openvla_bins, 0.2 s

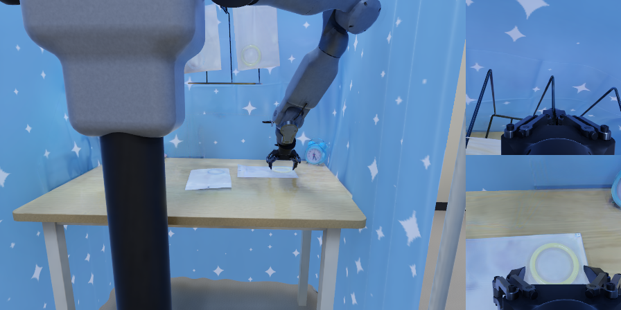R 206 59 1196, 5 61 79, 100 1 -7, 89. L -26 -568 1127, 32 58 75, 95 -22 -23, 5. Camera 339, 0 -97 -23

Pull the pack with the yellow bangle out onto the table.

128 130 130 128 128 128 255 128 128 128 128 128 128 0
